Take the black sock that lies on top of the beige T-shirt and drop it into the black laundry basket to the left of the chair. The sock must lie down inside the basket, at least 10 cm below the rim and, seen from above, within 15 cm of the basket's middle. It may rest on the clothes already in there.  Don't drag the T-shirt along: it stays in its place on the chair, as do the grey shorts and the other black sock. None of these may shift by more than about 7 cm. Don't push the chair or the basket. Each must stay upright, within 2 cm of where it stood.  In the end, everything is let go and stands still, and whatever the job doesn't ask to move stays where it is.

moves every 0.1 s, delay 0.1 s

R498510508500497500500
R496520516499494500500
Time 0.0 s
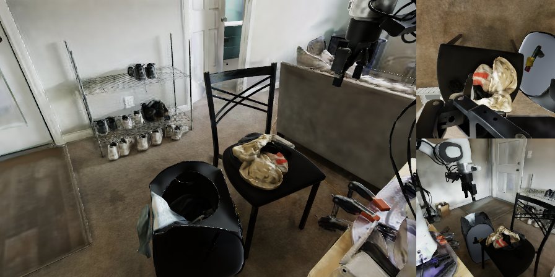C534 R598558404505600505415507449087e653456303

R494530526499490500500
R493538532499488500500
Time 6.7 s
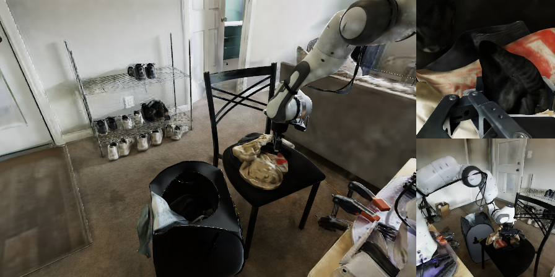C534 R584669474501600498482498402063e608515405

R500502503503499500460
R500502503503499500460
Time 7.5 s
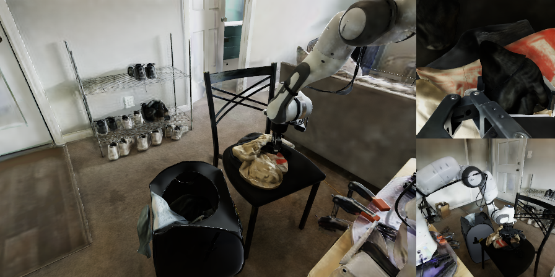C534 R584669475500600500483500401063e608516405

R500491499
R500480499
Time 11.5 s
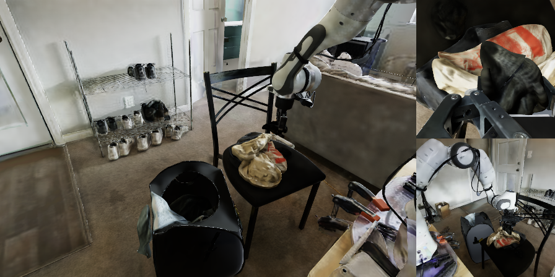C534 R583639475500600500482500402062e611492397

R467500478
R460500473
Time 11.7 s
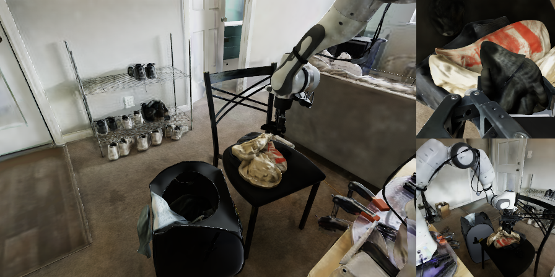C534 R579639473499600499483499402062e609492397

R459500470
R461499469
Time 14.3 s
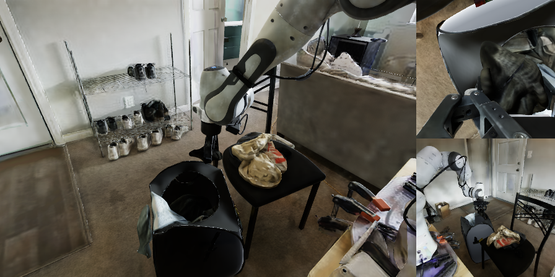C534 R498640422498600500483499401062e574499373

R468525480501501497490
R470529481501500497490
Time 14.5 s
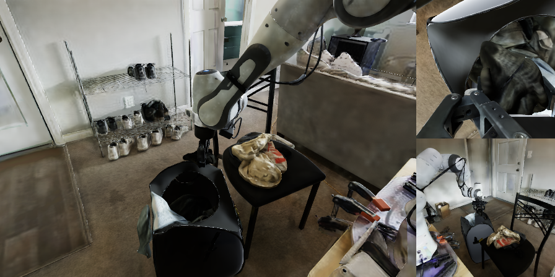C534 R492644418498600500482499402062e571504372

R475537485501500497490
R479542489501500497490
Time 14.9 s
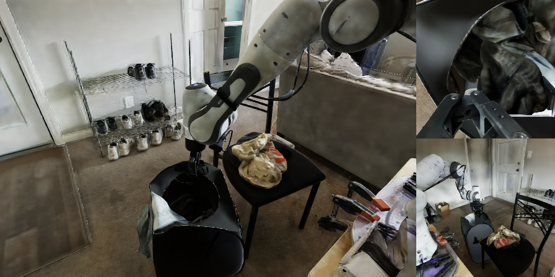C534 R486654414498600500482499402062e567514370

R491548498501500497490
R493545499501500497490
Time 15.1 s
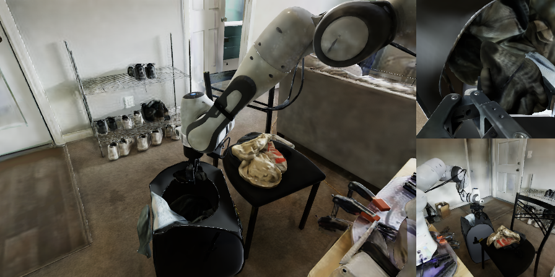C534 R485663413498600499482499402062e566522371

R495534500
R495529500
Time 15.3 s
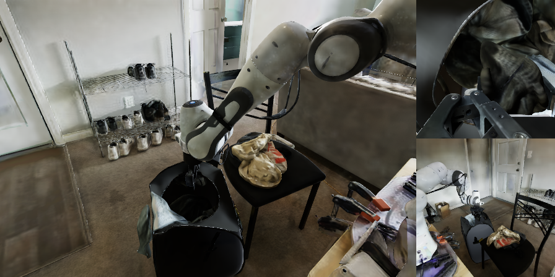C534 R484668413498600499482499402062e565528371

R496523500
R497520500501499497490
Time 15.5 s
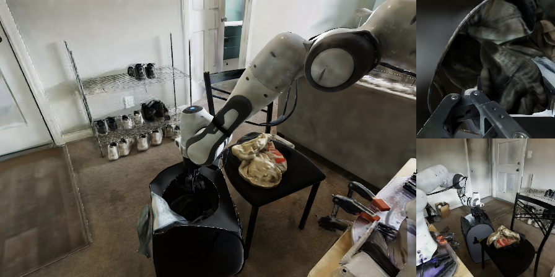C534 R484671413498600500482499402062e565531371

R498518499501499497490
R499515498501499497490
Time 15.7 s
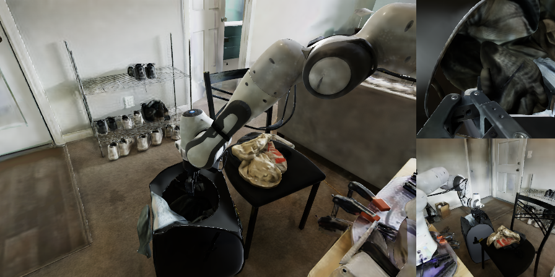C534 R484674414498600500482499402062e565534371

R499510498501499497490
R499508498501499497490
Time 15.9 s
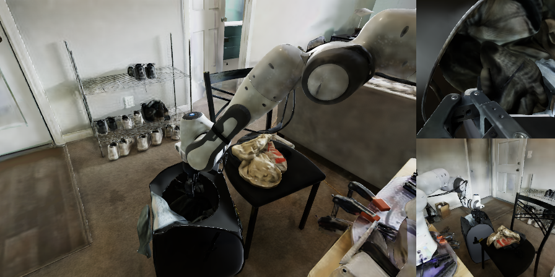C534 R484676414498600500482499402062e565537371

R499507498501499497490
R500508497501499497490
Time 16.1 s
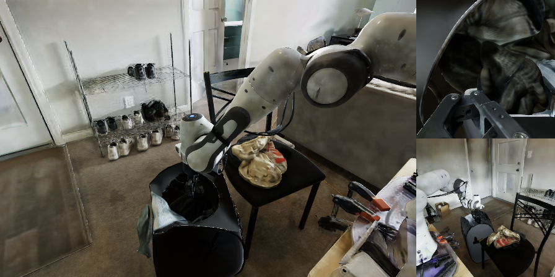C534 R483677414498600500482499402062e565538371

R501509497501499497490
R501508497500499497490
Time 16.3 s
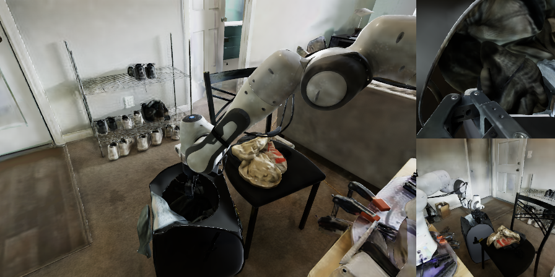C534 R483678414498600500482500402062e566540370

R501506497500499497525
R501503497500499497525
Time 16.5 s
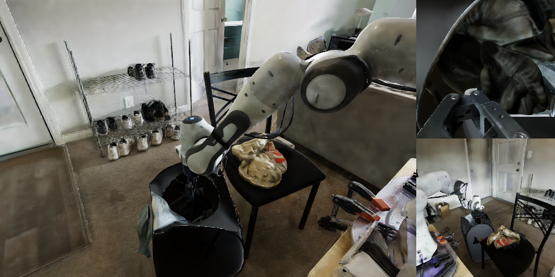C534 R483680414498600500482500402066e566541370

R501501497500499497525
R501499496500499497518
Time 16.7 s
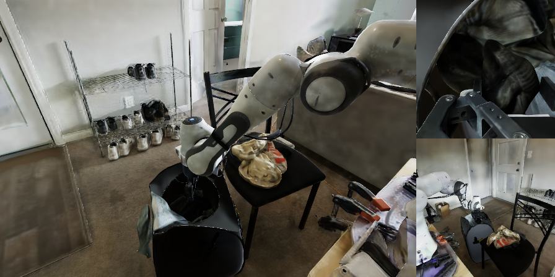C534 R483680414498600500482500402079e566542370

R501499496500499497508
R502499496500499497500
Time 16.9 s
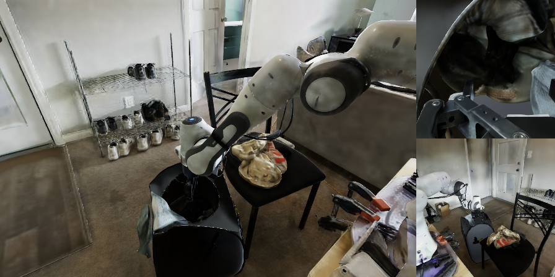C534 R483680414498600500482499402088e566542370

R502500497
R501500498
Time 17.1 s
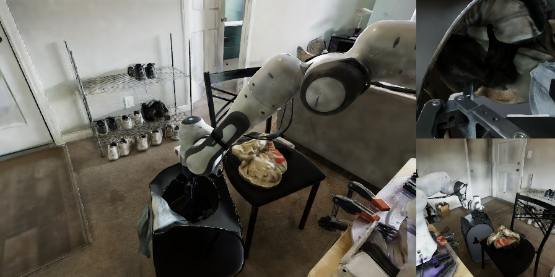C534 R483680413500600499482499402088e566542370

hold
hold
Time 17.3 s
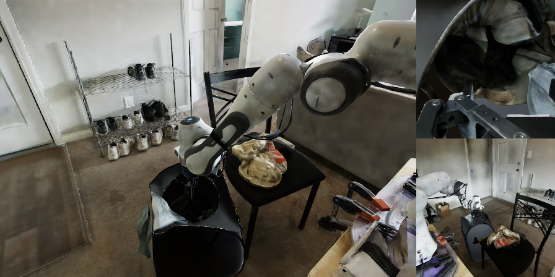C534 R483680413500600499483499402088e566542370

hold
R501500502
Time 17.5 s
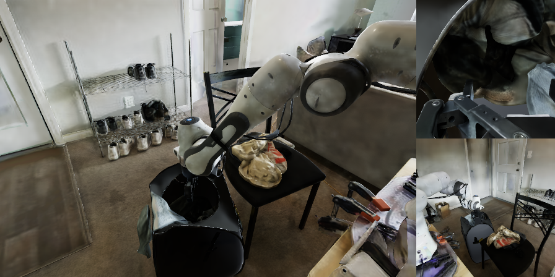C534 R483680413500600499482499402088e565542370

R501500502
hold
hold
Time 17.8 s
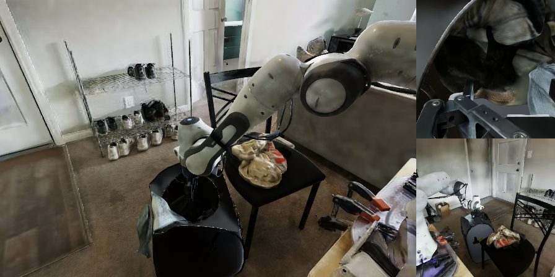C534 R483680413500600500482500402088e565542370

hold
R500491500
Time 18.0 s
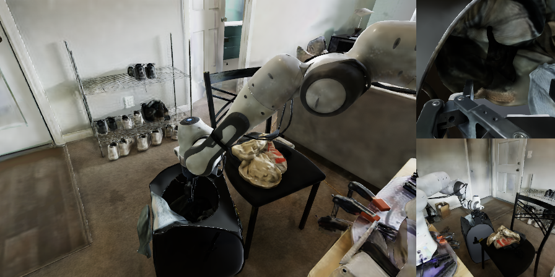C534 R483680413500600500483500402088e565542370

R500482500
R500464500
R502448499
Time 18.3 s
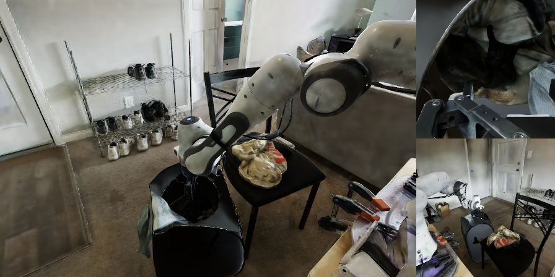C534 R482678414500600500482500402088e565540370

R505434497
R510427495
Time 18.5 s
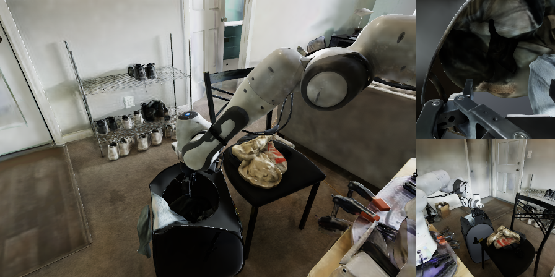C534 R479668415498600501482501402088e565533370

R514425492
R518427491499500497500
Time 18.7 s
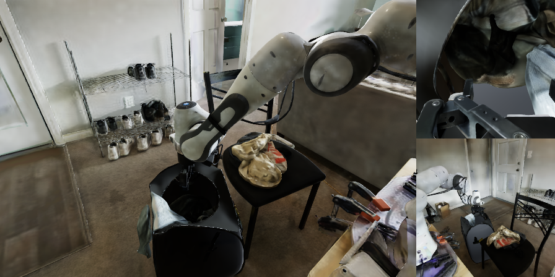C534 R479661416498600502482501402088e565527370

R520437490499500497500
R520446489499500497500
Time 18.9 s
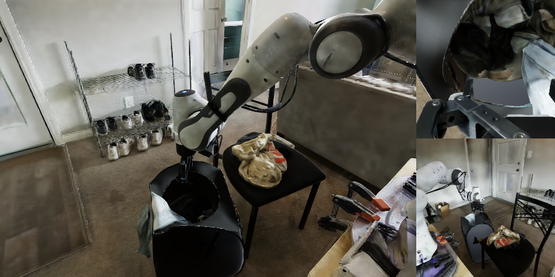C534 R479651416498600502482501402088e566519369

R520465489
R518479490
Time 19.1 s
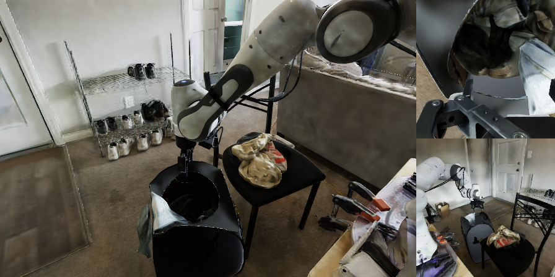C534 R480644415499600502482501402088e567512369

R516490491
R514495492
